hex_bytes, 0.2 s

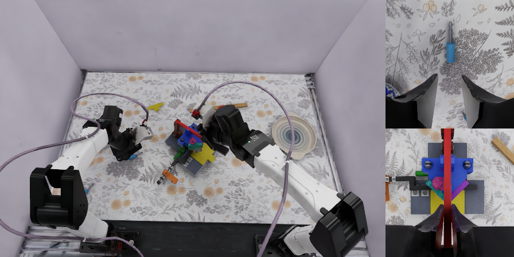R 36 724 338, -59 65 48, 62 -1 78, 10. L -267 848 325, 22 97 13, 48 1 -88, 34. Camera 909, 0 89 46, 100 0 0

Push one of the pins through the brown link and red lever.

800800800800800800FFF80180080E800800800A15
